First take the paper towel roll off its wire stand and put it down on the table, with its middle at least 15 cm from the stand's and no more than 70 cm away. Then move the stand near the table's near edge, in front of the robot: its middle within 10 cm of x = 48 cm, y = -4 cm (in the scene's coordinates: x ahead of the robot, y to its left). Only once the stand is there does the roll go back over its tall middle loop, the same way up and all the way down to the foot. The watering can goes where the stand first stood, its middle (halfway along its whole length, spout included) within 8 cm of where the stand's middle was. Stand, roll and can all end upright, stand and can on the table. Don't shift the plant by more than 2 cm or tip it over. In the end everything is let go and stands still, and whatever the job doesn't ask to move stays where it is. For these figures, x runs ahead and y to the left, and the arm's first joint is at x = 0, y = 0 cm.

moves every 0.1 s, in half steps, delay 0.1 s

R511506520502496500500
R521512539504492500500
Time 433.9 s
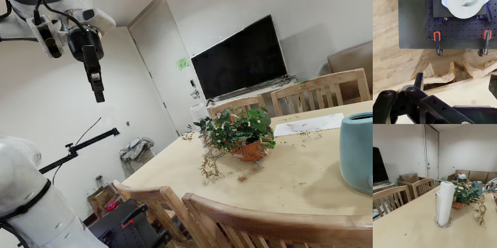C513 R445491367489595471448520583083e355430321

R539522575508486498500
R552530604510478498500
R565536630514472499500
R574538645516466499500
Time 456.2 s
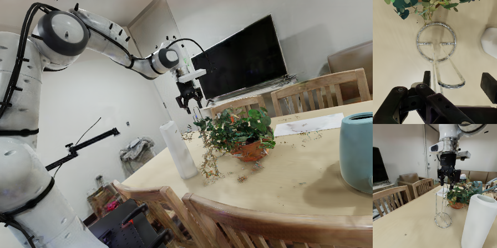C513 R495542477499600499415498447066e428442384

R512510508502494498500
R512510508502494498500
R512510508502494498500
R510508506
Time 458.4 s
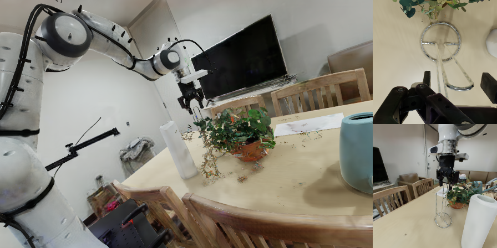C513 R497543479500600500417500445066e429443385

hold
R500498500500500500460
R500498500500500500460
R500498500500500500460
R500500500500500500460
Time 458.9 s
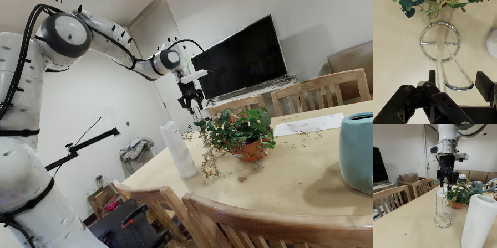C513 R497543479500600500417500445045e429443385

R500500500500500500460
R500500500500500500464
R500500500500500500464
R500500500500500500464
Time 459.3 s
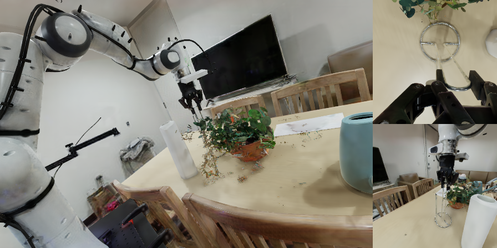C513 R497543478500600500417500445036e429443385

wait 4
R500484500
R500470500
R494440504500502500490
R488412510502504500490
R481374515502508500490
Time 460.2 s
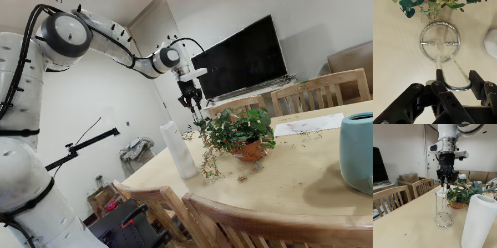C513 R496539479499600499417499445036e429443384

R475346515502512498490
R470328511502514498490
R470322507502514498490
R474326497502514500490
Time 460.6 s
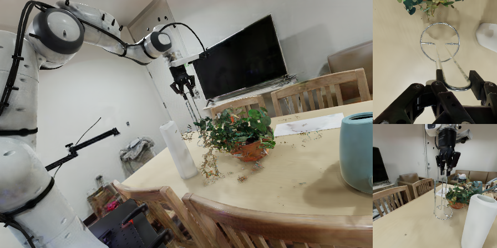C513 R494516480500600499414499449036e426439382

R478332489502514500490
R487340472502512500490
R495346462502512500490
R504356440502512502490
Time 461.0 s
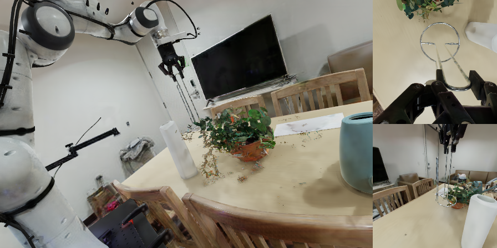C513 R492491476500600498412500453036e423436379

R515364423504512502490
R522384401504514502490
R526400389504514502490
R523428373506514502490
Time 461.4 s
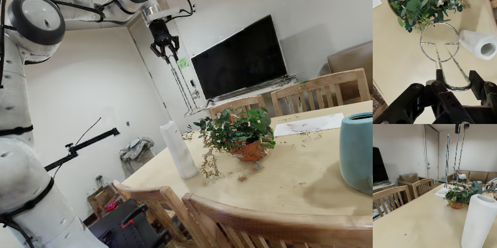C513 R496473461501600497408500461036e422433374

R519450363506514502490
R514472349506516504490
R508486340504518504490
R504496338506518504490
